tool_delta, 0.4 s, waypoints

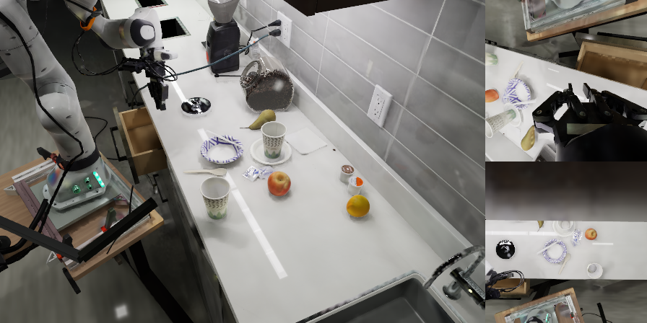R -312 787 1144, 8 92 -38, -60 35 72, 32. Camera 876, 0 68 73, 100 0 0

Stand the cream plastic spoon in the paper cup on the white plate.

R534339559470495549499
